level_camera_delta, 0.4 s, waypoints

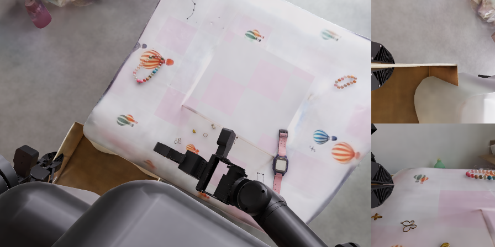R -75 937 90, -81 40 43, 35 92 -18, 0. L -395 1041 69, 26 82 51, 89 0 -46, 3. Camera 981, 0 99 17, 100 0 0

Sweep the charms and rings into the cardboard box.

R577500570502511499500 L500500500500500500497
